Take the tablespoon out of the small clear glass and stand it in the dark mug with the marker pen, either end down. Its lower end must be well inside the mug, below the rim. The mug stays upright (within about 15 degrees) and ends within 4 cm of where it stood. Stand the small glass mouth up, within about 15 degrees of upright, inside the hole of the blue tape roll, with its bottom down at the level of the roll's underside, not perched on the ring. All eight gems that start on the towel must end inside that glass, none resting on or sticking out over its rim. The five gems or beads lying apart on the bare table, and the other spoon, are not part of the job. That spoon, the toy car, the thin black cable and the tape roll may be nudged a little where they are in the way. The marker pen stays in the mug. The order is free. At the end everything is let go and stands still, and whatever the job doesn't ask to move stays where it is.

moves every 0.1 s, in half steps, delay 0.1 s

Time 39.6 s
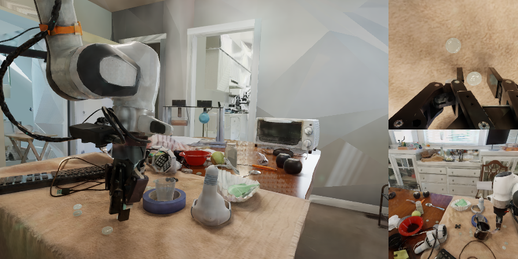C505 R461558360490599488428501569032e422399315

R504518505
R504514505
R504510505
R504510505
R502510506
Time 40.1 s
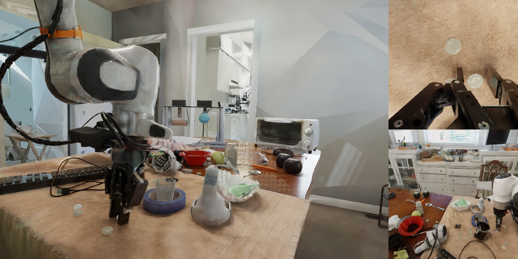C505 R461559360491599489428501569032e424400316

R501510504
R498508501
R496508499502500499468
R493508498502500499468
R491508499501498502470
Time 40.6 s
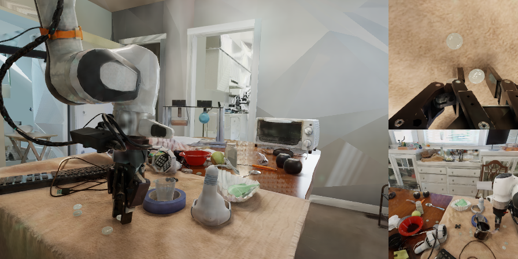C505 R463559361492599491428501570021e424400316

R486504496501498502479
R484504496501498502482
R484504496501498502482
R487488498499498503482
R487474498
R493442504
R499408511501498502490
R518390532504496499490
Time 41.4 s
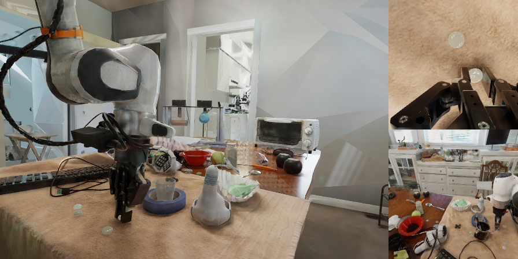C505 R463558361492599490429501570019e423400315

R536384550507496496490
R553392570510496493490
R564404585512496492490
R560428586511494495490
R554448580508494498490
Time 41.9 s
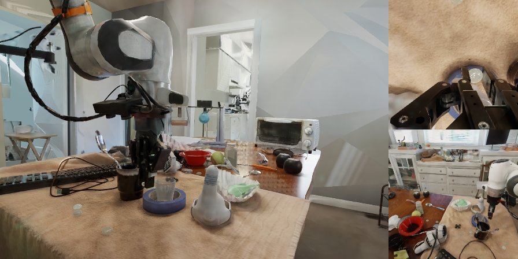C505 R476540374500600497429502570019e418397312

R536482562504494501490
R523512547
R509528529
R502532520501496502490
R500518515
